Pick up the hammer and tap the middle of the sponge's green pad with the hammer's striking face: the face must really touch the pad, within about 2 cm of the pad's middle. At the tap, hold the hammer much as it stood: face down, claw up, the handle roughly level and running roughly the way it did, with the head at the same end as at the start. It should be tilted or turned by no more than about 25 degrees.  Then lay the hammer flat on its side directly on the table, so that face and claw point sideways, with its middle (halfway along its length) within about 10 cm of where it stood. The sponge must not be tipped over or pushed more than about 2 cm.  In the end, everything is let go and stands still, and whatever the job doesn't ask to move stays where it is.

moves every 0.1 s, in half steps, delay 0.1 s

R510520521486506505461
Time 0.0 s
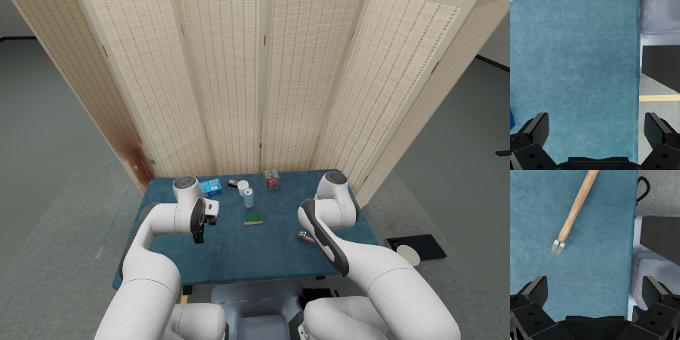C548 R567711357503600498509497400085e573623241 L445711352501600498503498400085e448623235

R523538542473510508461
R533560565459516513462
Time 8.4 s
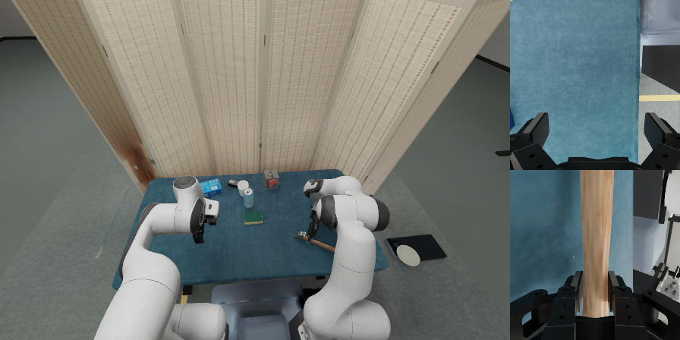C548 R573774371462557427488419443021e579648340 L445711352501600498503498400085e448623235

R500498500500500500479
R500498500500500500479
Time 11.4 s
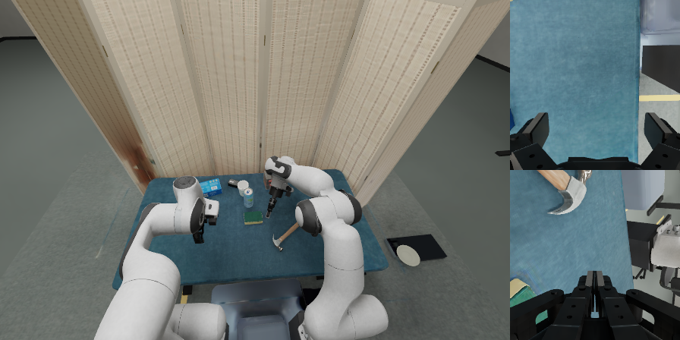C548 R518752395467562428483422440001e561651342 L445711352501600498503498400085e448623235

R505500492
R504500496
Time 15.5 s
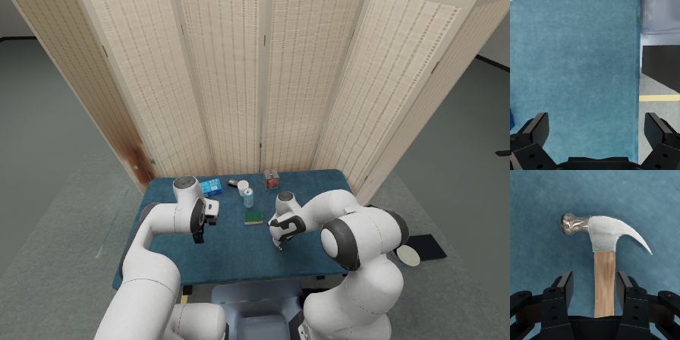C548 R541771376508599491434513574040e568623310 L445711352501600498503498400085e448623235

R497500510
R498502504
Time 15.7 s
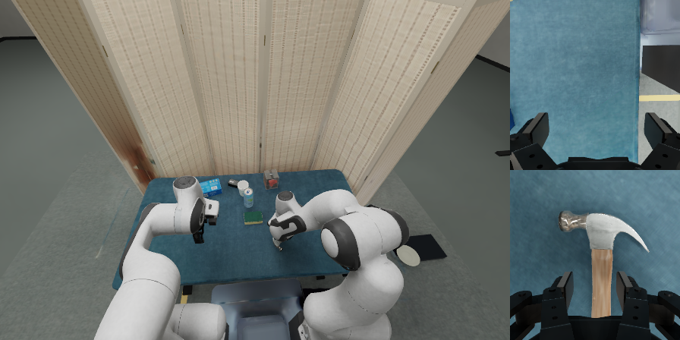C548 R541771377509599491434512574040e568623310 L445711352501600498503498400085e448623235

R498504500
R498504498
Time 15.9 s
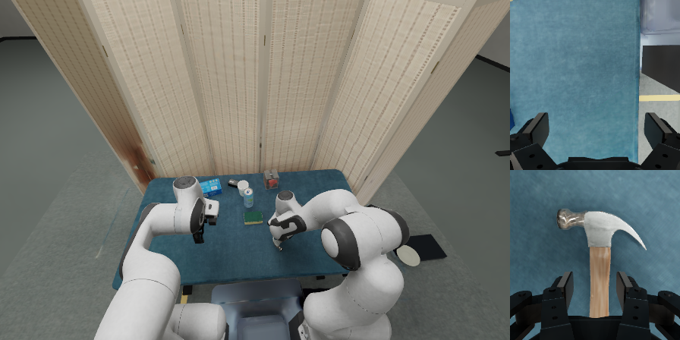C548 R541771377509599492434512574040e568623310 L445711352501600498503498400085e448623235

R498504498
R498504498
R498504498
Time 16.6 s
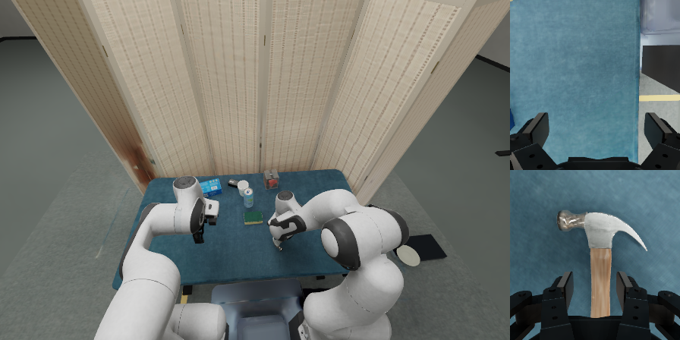C548 R541771377509599491435512575040e568623310 L445711352501600498503498400085e448623235

hold
hold
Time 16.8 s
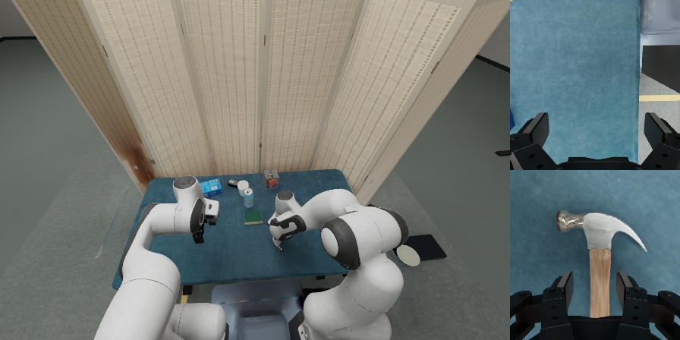C548 R540771377509599491435513575040e568624310 L445711352501600498503498400085e448623235

hold
hold
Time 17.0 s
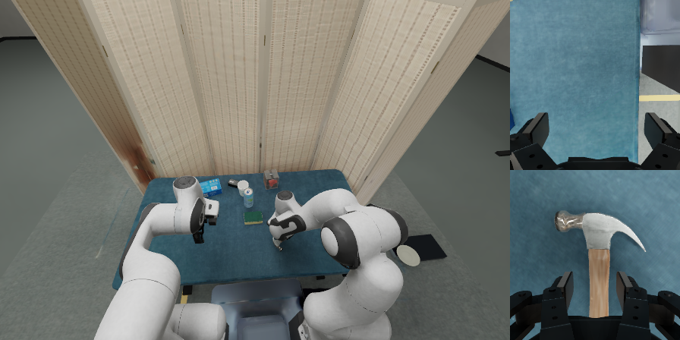C548 R540771377508599491435513575040e568624311 L445711352501600498503498400085e448623235

hold
R500508498
R500518498
R498528498
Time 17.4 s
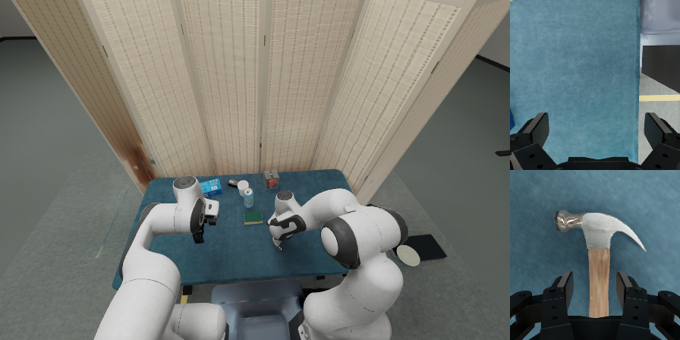C548 R540772377509599491434513574040e568624311 L445711352501600498503498400085e448623235

R498534500
R496528504
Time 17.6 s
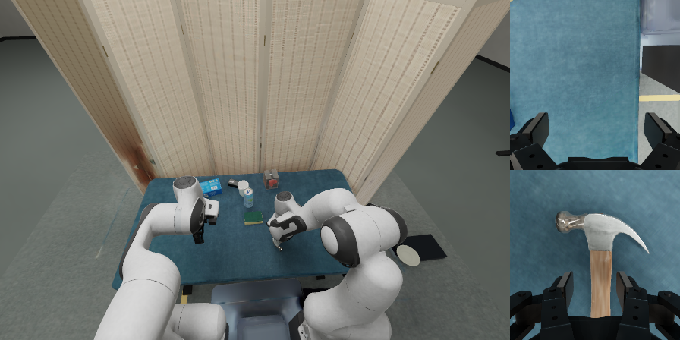C548 R541773376510599490434514574040e569624312 L445711352501600498503498400085e448623235

R498526506
R496524506
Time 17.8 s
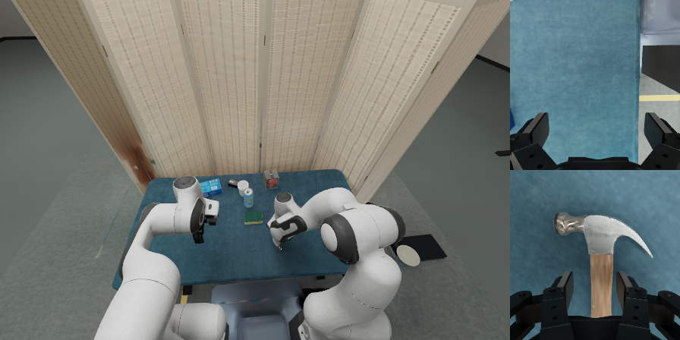C548 R541775376510599490435514574040e569625314 L445711352501600498503498400085e448623235

R496520506
R496520506
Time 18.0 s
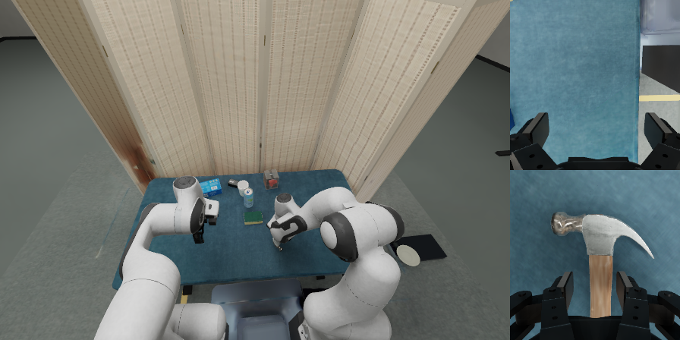C548 R541777376509599490435514574040e570626315 L445711352501600498503498400085e448623235

R496520506
R494518505
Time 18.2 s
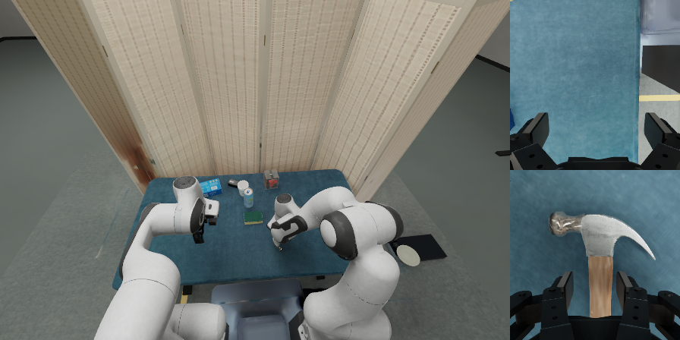C548 R541778376509599490435514574040e570627316 L445711352501600498503498400085e448623235

R494516505
R494512505
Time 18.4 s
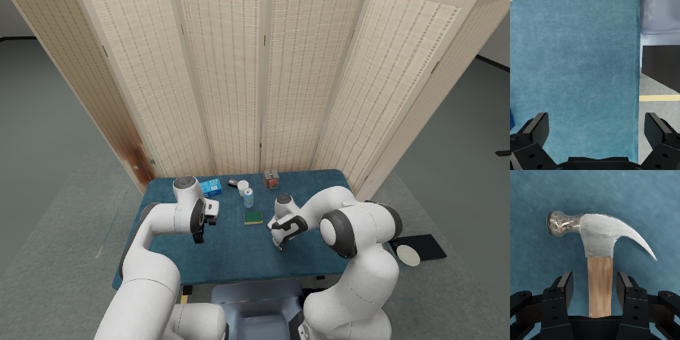C548 R541779376509599490435514574040e570627317 L445711352501600498503498400085e448623235

R494508505
R496504506
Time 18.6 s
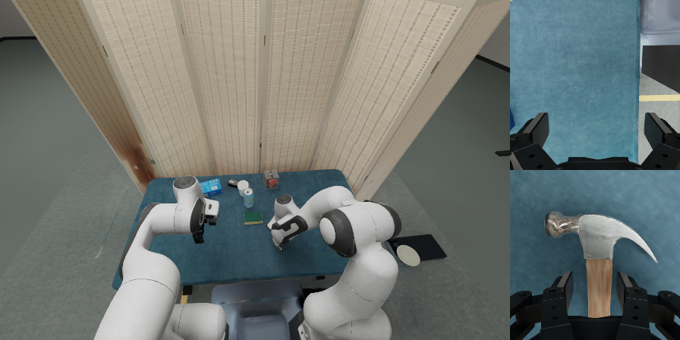C548 R541780376509599489435514574040e570628318 L445711352501600498503498400085e448623235

R496504506
R496502504
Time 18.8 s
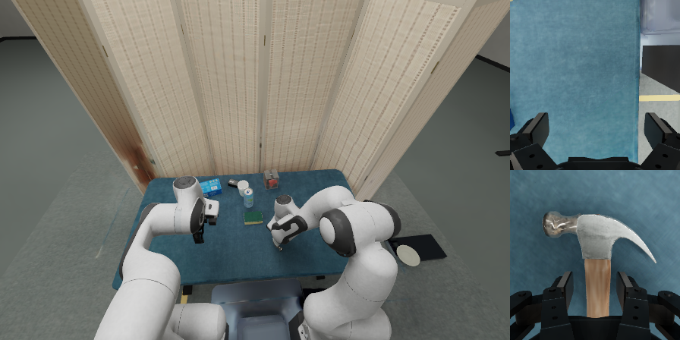C548 R540780377509599490435513575040e570628318 L445711352501600498503498400085e448623235

hold
hold
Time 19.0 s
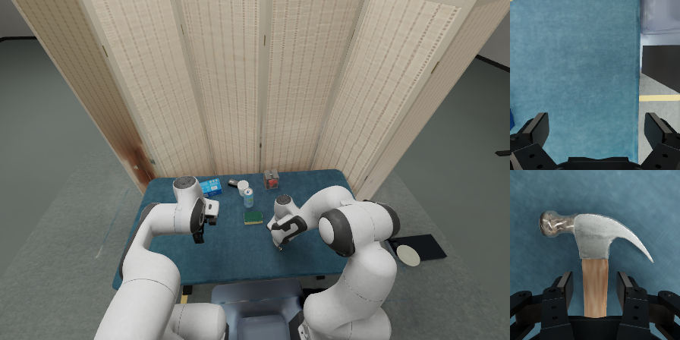C548 R540780377509599491435513574040e569628318 L445711352501600498503498400085e448623235

hold
hold
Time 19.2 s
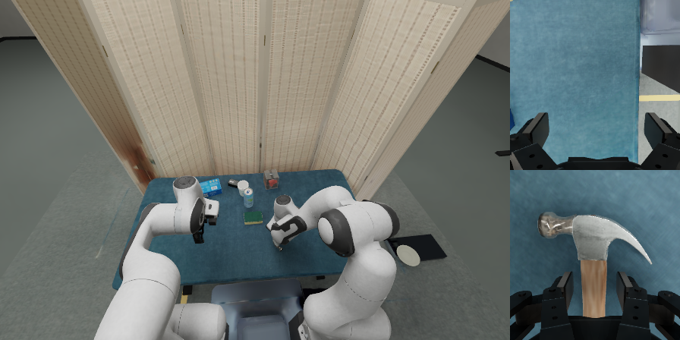C548 R540780377509599491434513574040e569628319 L445711352501600498503498400085e448623235

hold
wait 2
R500500498500500502460
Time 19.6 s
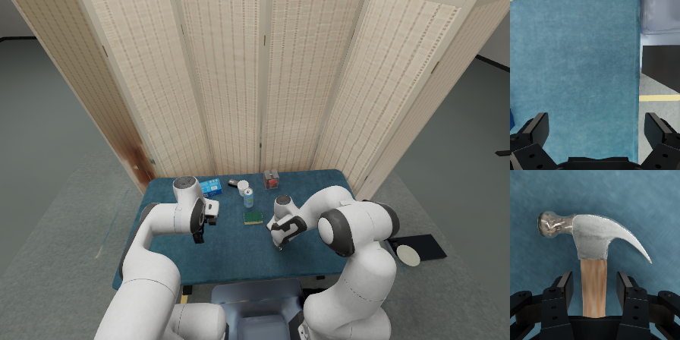C548 R540780377509599491435513575040e569628319 L445711352501600498503498400085e448623235

R502500498500500502460
R502500498500500502461
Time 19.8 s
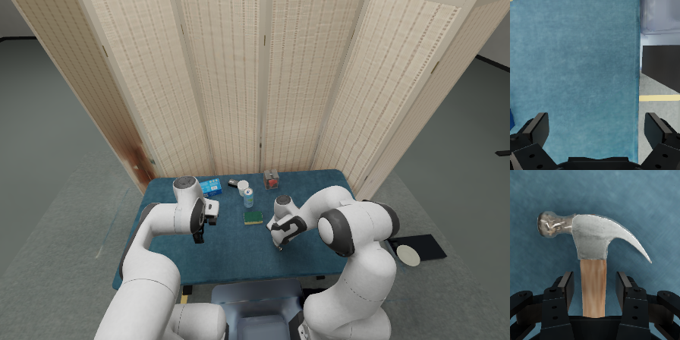C548 R540780377509599491435512575032e569628319 L445711352501600498503498400085e448623235

R502500496500500500475
R502500496500500500478
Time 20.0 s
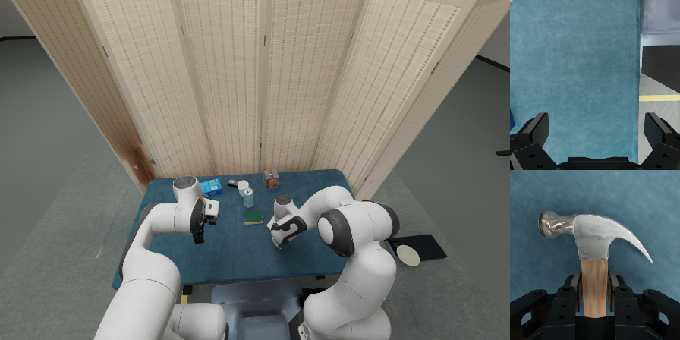C548 R540780377509599491435512575022e569628319 L445711352501600498503498400085e448623235

R502500496500500500478
R502500496500500500478
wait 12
R502492496
R502486496
R498472502500512500490
R493458507500524500490
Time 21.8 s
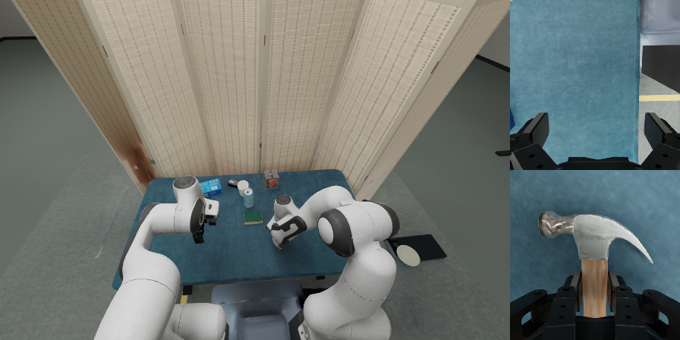C548 R540780377508599491435512575022e569628319 L445711352501600498503498400085e448623235

R480442520500542500490
R471426534500556500490
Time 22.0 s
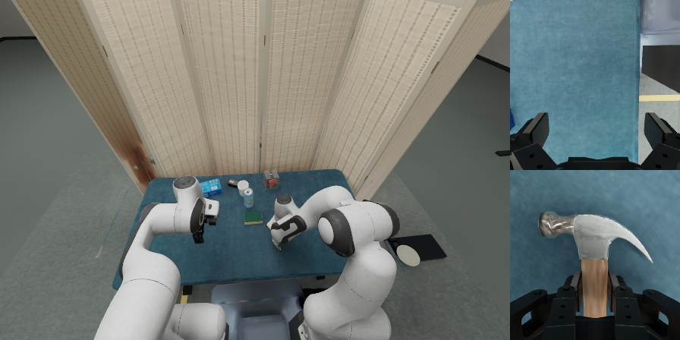C548 R539780377507599490439512579022e569628318 L445711352501600498503498400085e448623235

R458412549500564498490
R449406558500568496490
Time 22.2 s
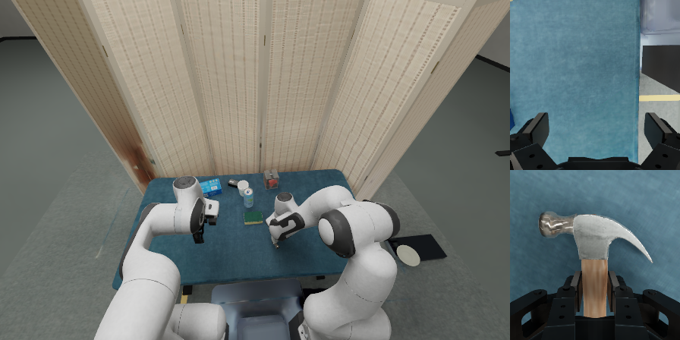C548 R537777379505599489452512587022e569628318 L445711352501600498503498400085e448623235

R439408561502570496490
R431414558502570498490
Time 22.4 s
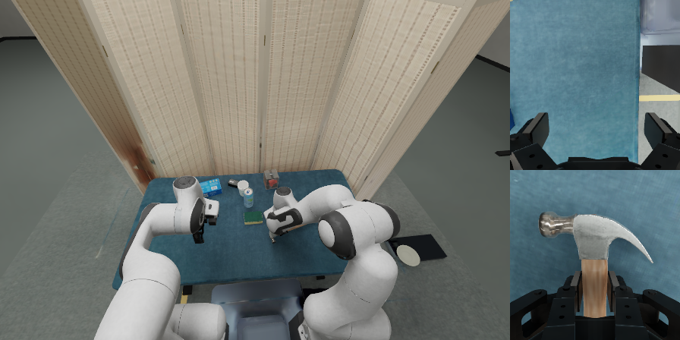C548 R535772384503599489468512594022e568627317 L445711352501600498503498400085e448623235

R425424554508570501490
R422432548516568501490
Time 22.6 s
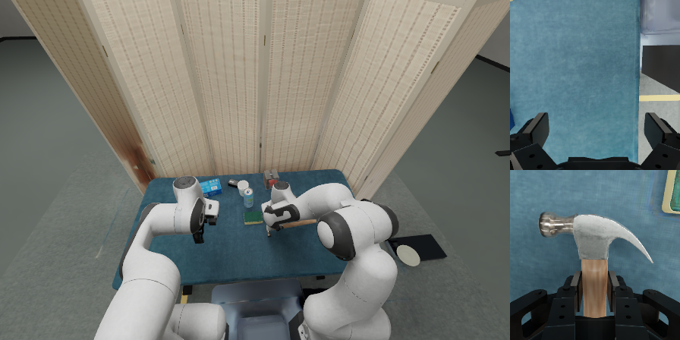C548 R530768389502599490486510598022e567627317 L445711352501600498503498400085e448623235

R426446542526570500490
R429458538536570497490
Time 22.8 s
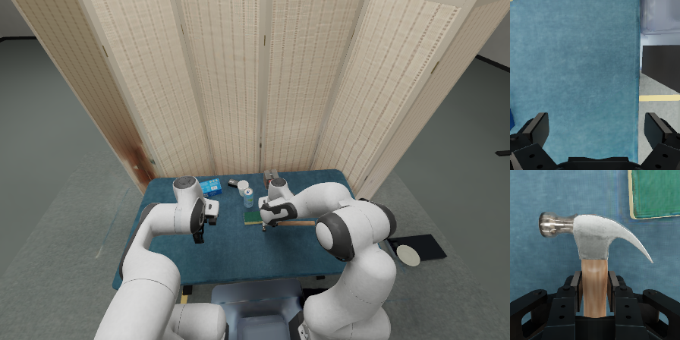C548 R525765393500600494504506600022e566627316 L445711352501600498503498400085e448623235

R439464531545568492490
R450468522545564488490
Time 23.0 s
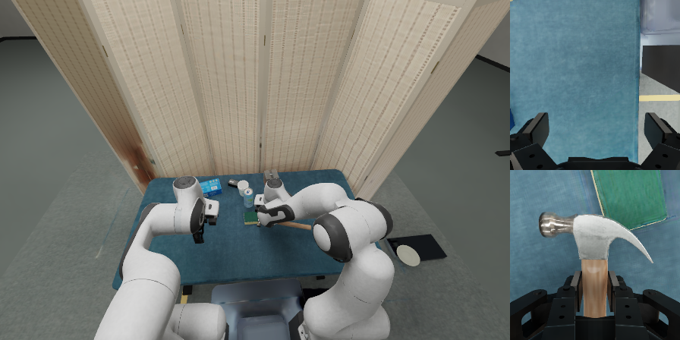C548 R520764396500600503523497597022e564627316 L445711352501600498503498400085e448623235

R465470511535546491490
R471468508535536489490
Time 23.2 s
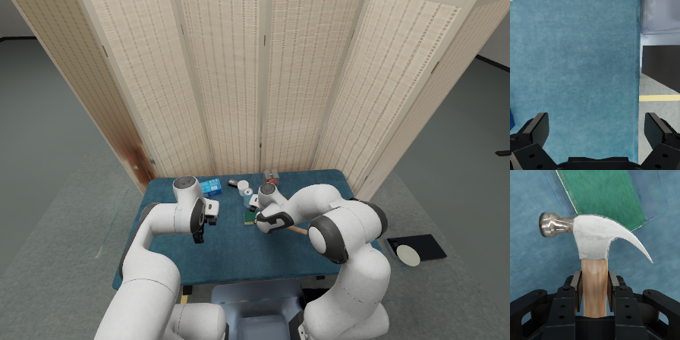C548 R516764398505599513538486592022e561627316 L445711352501600498503498400085e448623235

R477464514540530483490
R483464515546522480490
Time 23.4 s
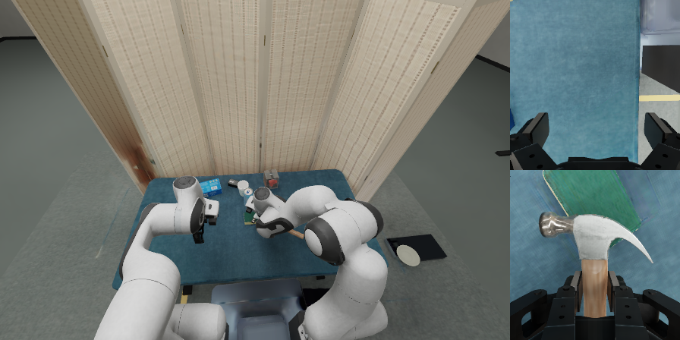C548 R514765398509597520545478586022e558627315 L445711352501600498503498400085e448623235

R479462514548514480490
R485462513548508478490
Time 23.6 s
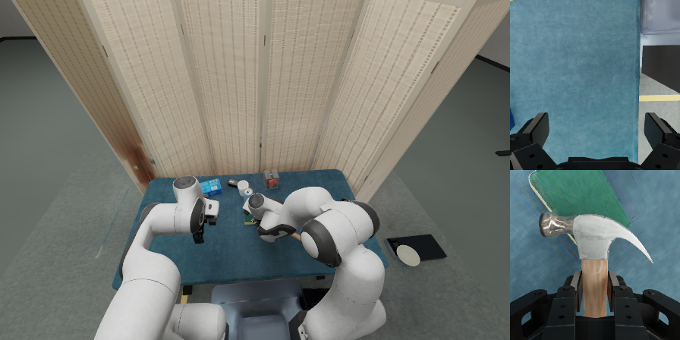C548 R513765398516594530548466581022e555627314 L445711352501600498503498400085e448623235

R493462513546506478490
R497462516548506476490
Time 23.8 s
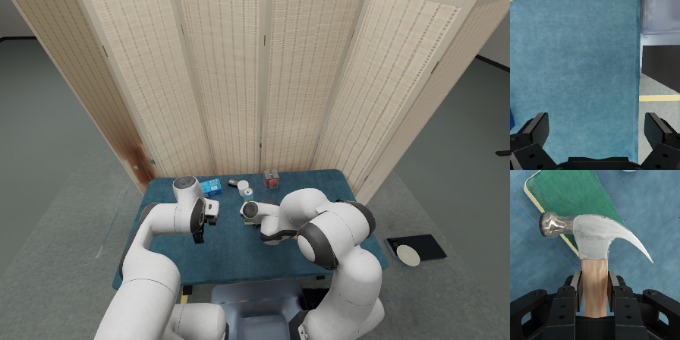C548 R512765398521589540547455576022e552628313 L445711352501600498503498400085e448623235

R499462518548504476490
R499466518550504476490
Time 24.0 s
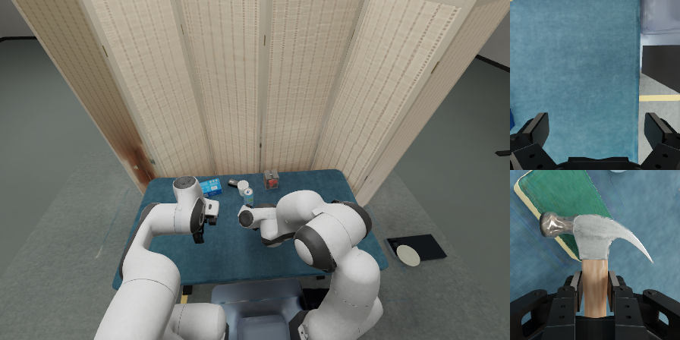C548 R512764398527583549544444570022e550628312 L445711352501600498503498400085e448623235

R497468518550504476490
R495470518550504478490
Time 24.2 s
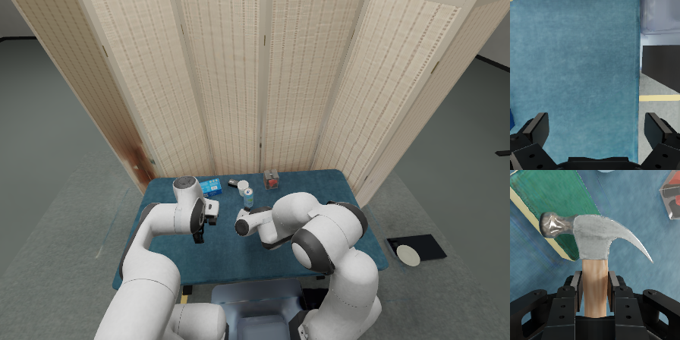C548 R513763398532575558541434563022e548628311 L445711352501600498503498400085e448623235

R493472517550504478490
R492470519550504478490
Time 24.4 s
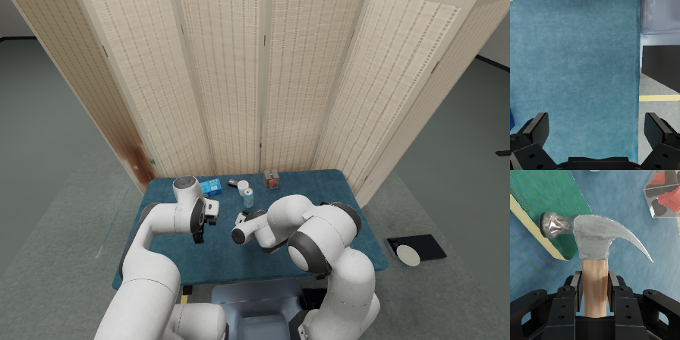C548 R513763398537566565537425555022e545629311 L445711352501600498503498400085e448623235

R490470519552504476490
R488468521552504478490
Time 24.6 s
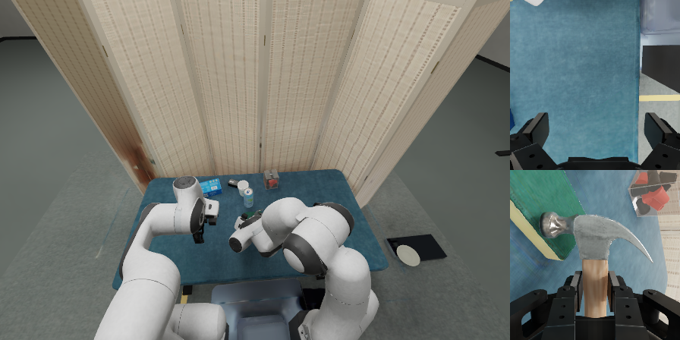C548 R514763398541557571533418546022e541631312 L445711352501600498503498400085e448623235

R484468523552502478490
R480468524544502482490
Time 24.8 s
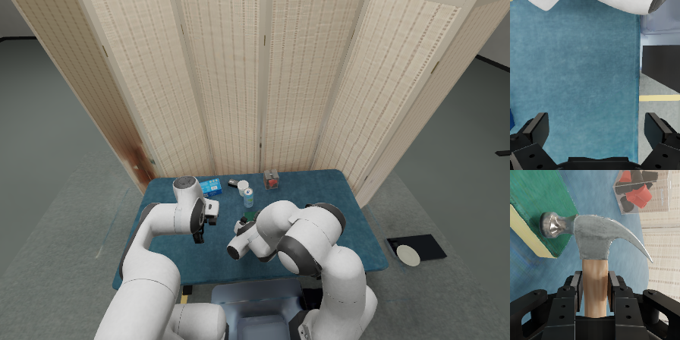C548 R515763398545546577528411537022e537633312 L445711352501600498503498400085e448623235

R480470526537502485490
R480468526527500492490
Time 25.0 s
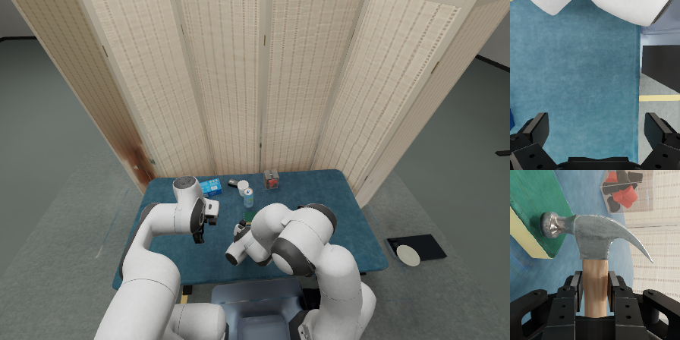C548 R515763397548537580524407529022e533636313 L445711352501600498503498400085e448623235

R482466527520500496490
R484462525516500499490
